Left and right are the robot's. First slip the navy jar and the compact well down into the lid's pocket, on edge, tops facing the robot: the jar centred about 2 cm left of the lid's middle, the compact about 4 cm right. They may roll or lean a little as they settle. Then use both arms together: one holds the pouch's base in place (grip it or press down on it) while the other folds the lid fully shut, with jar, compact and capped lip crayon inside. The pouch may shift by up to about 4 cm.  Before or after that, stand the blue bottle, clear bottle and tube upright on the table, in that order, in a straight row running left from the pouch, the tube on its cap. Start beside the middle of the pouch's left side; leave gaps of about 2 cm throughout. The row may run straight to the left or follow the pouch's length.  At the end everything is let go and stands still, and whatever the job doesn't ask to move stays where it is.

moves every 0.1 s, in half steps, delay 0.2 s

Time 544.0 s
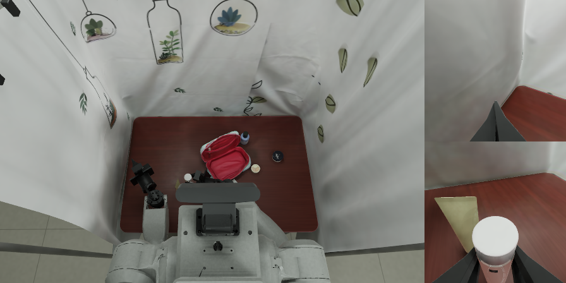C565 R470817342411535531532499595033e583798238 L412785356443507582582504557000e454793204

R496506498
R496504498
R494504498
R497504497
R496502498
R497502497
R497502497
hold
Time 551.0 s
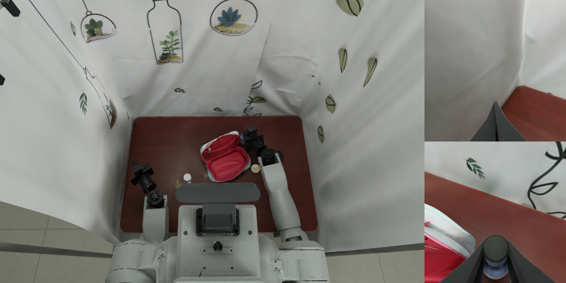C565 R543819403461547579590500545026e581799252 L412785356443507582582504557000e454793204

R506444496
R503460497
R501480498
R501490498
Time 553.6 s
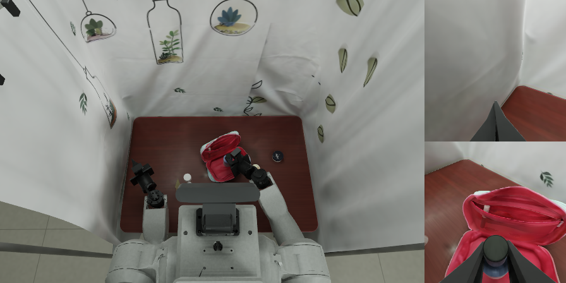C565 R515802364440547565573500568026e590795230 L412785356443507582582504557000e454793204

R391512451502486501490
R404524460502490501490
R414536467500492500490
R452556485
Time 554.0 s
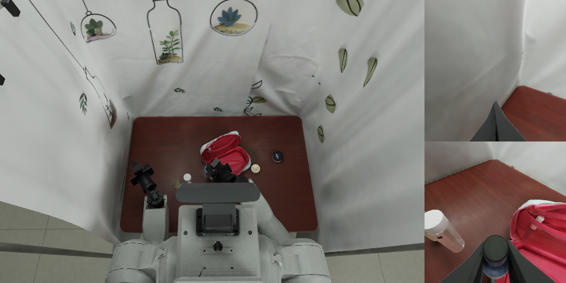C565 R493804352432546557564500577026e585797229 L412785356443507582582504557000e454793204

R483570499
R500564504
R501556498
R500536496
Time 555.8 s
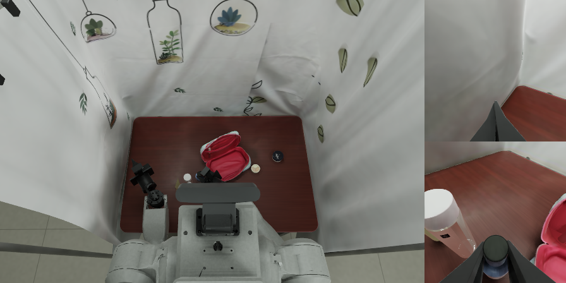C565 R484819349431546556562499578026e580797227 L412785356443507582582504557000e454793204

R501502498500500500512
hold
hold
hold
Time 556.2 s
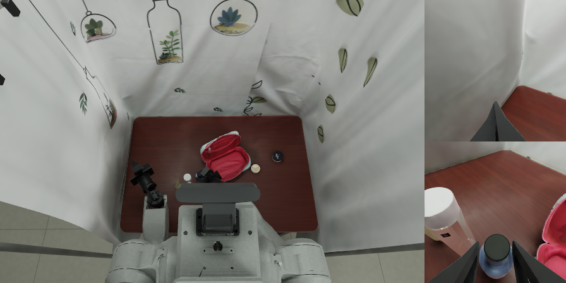C565 R484820349431546556562499578039e581797226 L412785356443507582582504557000e454793204

hold
R507494494
R513488490
R526478478
R538466470
R545462464
R545466460
R563460483498498499513
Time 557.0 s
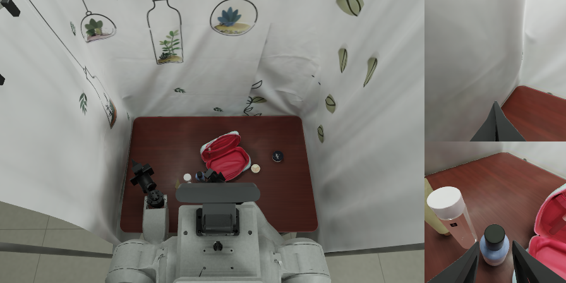C565 R488816346431546557563499578039e583796223 L412785356443507582582504557000e454793204

R582454506498498499513
R598450525501500498519
R596446524503500499513
R586448516500498500518
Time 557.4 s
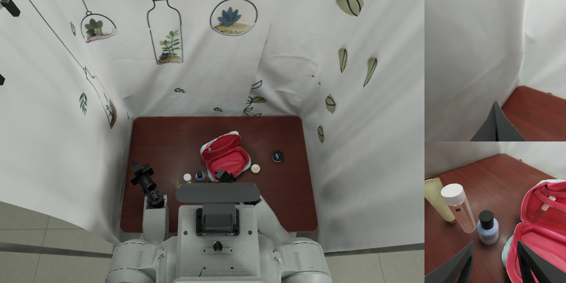C565 R500809342430547555562500578050e593792219 L412785356443507582582504557000e454793204

R585454514498498499512
R566464512498500499512
R546474508500500500506
R516488498
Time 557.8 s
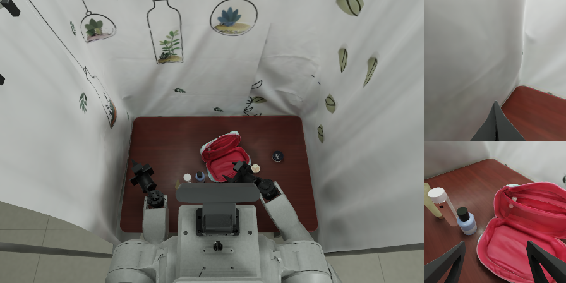C565 R519798348431546556562499578072e604788220 L412785356443507582582504557000e454793204

R504496495
hold
R497498497
R497498497
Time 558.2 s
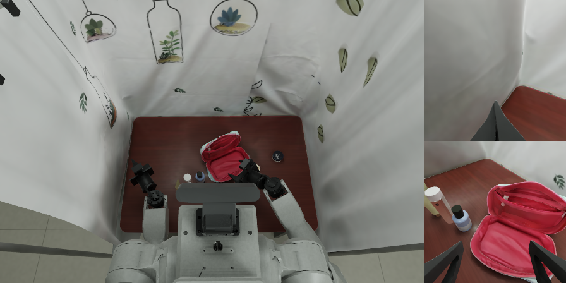C565 R525795349431546556563499578078e607786221 L412785356443507582582504557000e454793204

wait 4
R499500502501500498500e501500503
R501500507504498495500e500502506
R503500514509494493500e498504510
R506502522517492490500e496506516
R505504530521490485500e494508519
R509512532523486481500e492510525
R507512535524482478500e490512528
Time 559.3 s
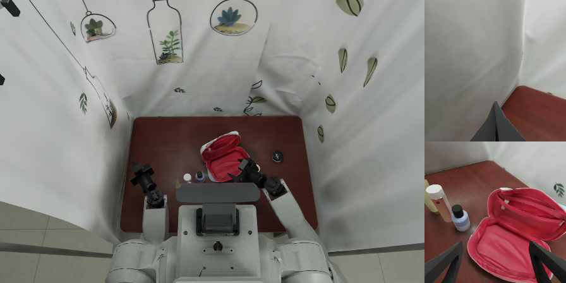C565 R525795350430545556558490581078e607787222 L412785356443507582582504557000e454793204

R509518536527480472500e489512532
R514524538528478468500e488512534
R516532535526474463500e487512536
R523542533524472458500e487514538
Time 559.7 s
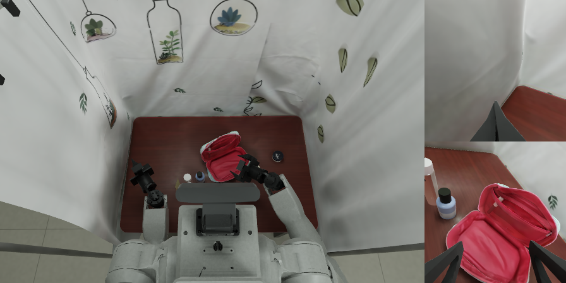C565 R526798355431548554542466584078e606788227 L412785356443507582582504557000e454793204

R529548536521470455500e487512542
R537554535517470449500e486512544
R550558536514470445500e486512544
R561558536511470442500e486510544
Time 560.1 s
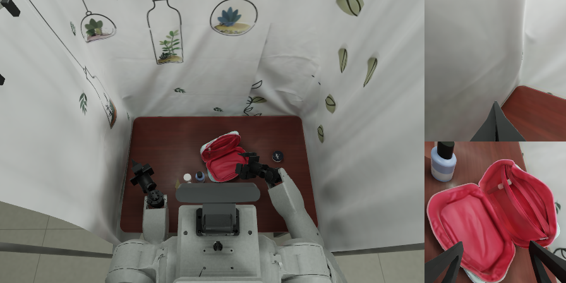C565 R532808360437561548509445583078e604790234 L412785356443507582582504557000e454793204

R572558534507472440500e487510542
R583552534504476439500e487508542
R590546533499478439500e487508542
R595536533498482441500e488506540
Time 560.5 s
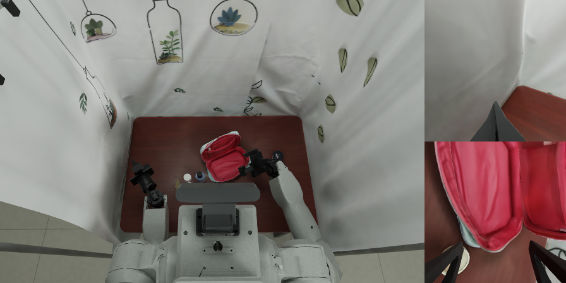C565 R543819365455579542472443577078e602792241 L412785356443507582582504557000e454793204

R597526532496484442500e488506538
R594516528495486444500e489504537
R590506528494490448500e488504534
R581498523495492455500e490502530
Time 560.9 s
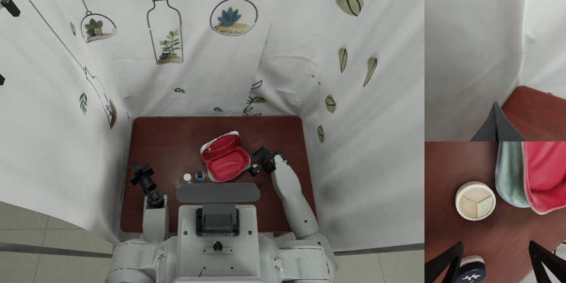C565 R565828370493593535438468572078e600793248 L412785356443507582582504557000e454793204

R570494520494494461500e492502525
R557492515496498468500e493502521
R542492513497500477500e492502518
R520494510498498488500e495502513
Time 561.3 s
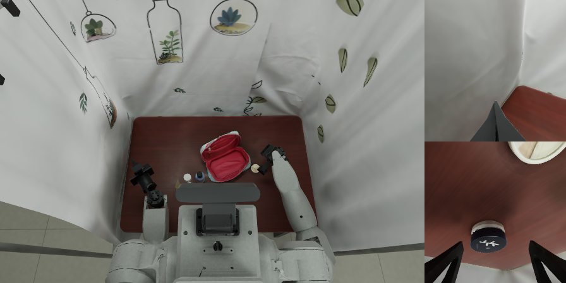C565 R582828374521593531428493569078e599793253 L412785356443507582582504557000e454793204

R507498505e495502507
R502500505
R500500504
hold
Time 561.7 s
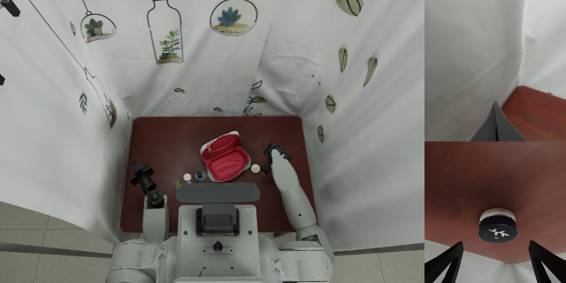C565 R586827375527591530427499568078e598793255 L412785356443507582582504557000e454793204

hold
R501498503
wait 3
R501510503
R500522504
R500534504
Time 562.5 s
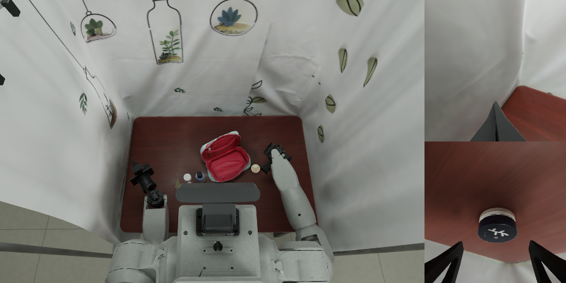C565 R586827375528591530427499569078e598794255 L412785356443507582582504557000e454793204

R499536502
R501534503
R504530502
R502522501
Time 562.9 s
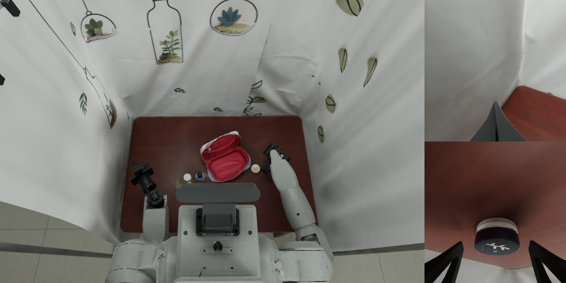C565 R586832376528591530427500568078e598794255 L412785356443507582582504557000e454793204

R502514501
R500508500500500500463
R500504500500500500463
R498500499500500500476
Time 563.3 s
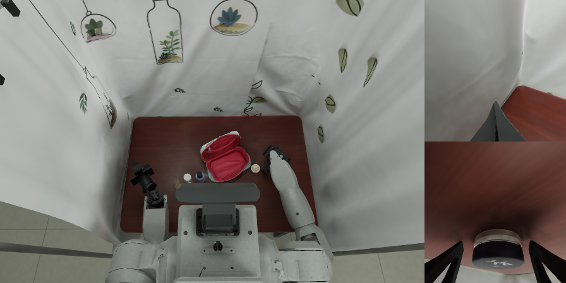C565 R587837376528591530427500568071e597794255 L412785356443507582582504557000e454793204

R500500500500502500487
R500500500500502500488
R497500501500500500488
R497488501
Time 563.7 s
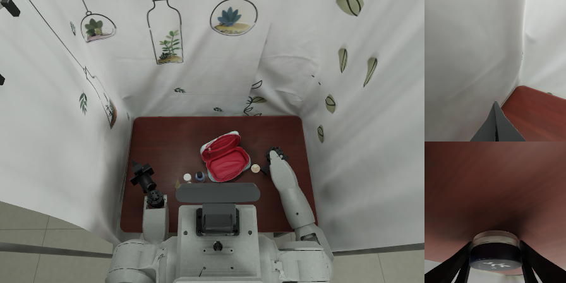C565 R587837376528591530427500569054e597794255 L412785356443507582582504557000e454793204

R500474500
R500456500
R499442502
R481438494508504527490
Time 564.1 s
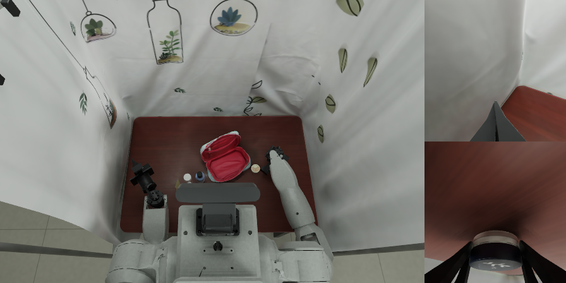C565 R587836376529591529428501569054e597794255 L412785356443507582582504557000e454793204

R464440483515508554490
R458444470517510563490
R450456460513510562490
R444456462513508564490
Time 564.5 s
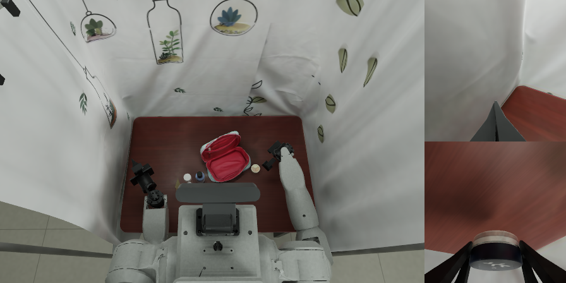C565 R584821376508593536433479571054e596794252 L412785356443507582582504557000e454793204

R449450466515508564490
R466462473511508548490
R475478477506506533490
R479492487502502516490
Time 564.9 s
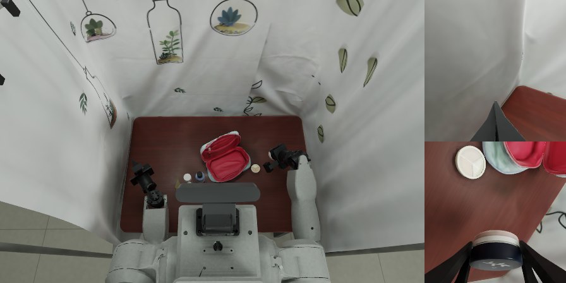C565 R575812370472585545454447571054e590797242 L412785356443507582582504557000e454793204

R493496495501500507490
hold
hold
hold
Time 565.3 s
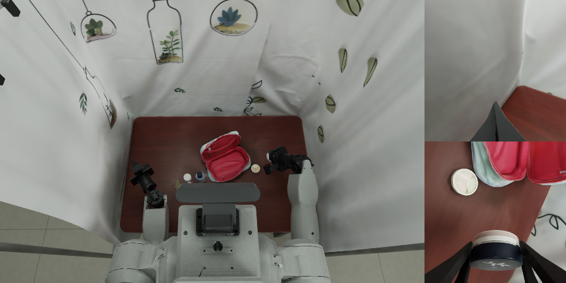C565 R572810368463580547461441571054e587797238 L412785356443507582582504557000e454793204

R491496501501500503490e501500498
R466488508505502515490e496500498
R430476517509506532490e493502497
R399462525511512548490e486504497
R382450529510516558490e483504495
R375438531509520567490e479504493
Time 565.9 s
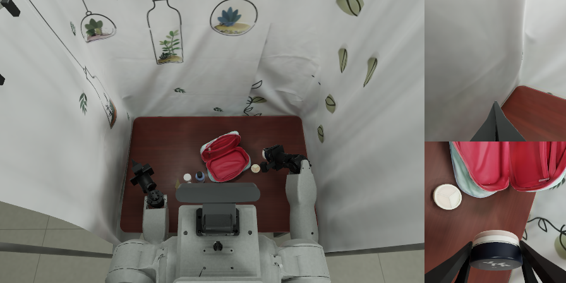C565 R563807371453572552473433569054e586797238 L412785356443507582582504557000e454793204

R382432529505526571490e477506493
R395430530500532574490e475506492
R411440528492538572490e473506491
R425458523483540569490e472504490
